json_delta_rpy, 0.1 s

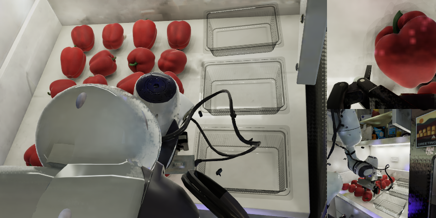R 406 -6 36, 15 22 -96, -5 98 21, 87. Camera -34 -200 848, 57 18 -80, 1 -98 -21

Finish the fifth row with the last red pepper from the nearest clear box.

{"arm": {"position": {"x": -0.7, "y": -1.6, "z": 7.1}}}
